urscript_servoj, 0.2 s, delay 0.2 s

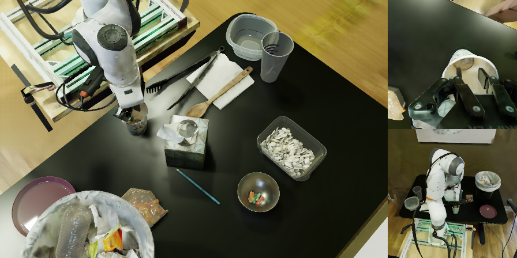R joints -61 6 28 -171 -38 176 -19, 279 -111 94, 1 0 -100, -40 92 0, 36. Camera 863 -366 1168, -35 30 -89, 64 77 0
servoj([-1.0665, 0.1072, 0.4865, -2.9760, -0.6714, 3.0653, -0.3368])
rq_move(150)

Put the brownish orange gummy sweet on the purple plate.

servoj([-1.2305, -0.0015, 0.8225, -3.0162, -0.2476, 3.0294, -0.7063])
